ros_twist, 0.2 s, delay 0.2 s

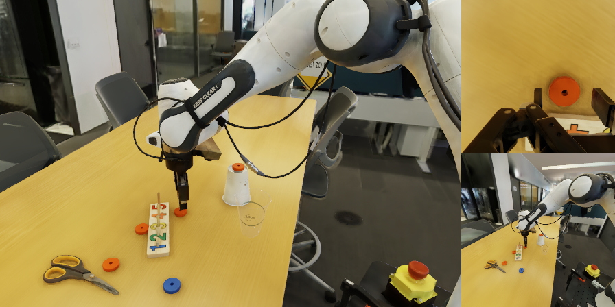R 685 -10 42, -1 -3 -100, -83 56 -1, 55. Camera 90 485 555, 58 -69 -43, -75 -66 3

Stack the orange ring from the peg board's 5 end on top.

twist: {linear: {x: -0.002, y: -0.004, z: 0.002}, angular: {x: -0.02, y: 0.00, z: 0.00}}
gripper: {position: 0.056}
